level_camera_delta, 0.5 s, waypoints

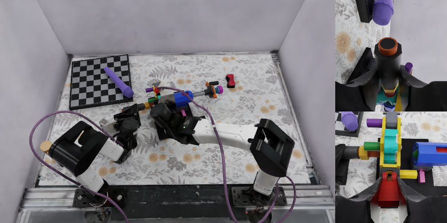R -32 798 491, -22 41 88, 97 -3 26, 22. L -162 866 535, -19 25 95, -6 -97 24, 30. Camera 963, -2 86 51, 100 2 0

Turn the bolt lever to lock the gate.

R494496518491500501489 L500500500499500501487
